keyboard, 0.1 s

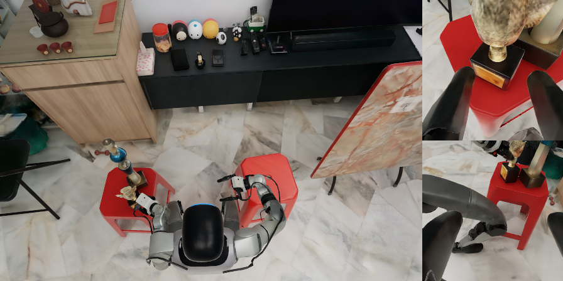R 28 1087 352, -94 32 -13, -18 -14 97, 72. L -360 1184 330, -72 53 44, 52 1 85, 44. Camera 1316, -1 87 49, 100 2 0

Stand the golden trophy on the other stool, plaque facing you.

esc
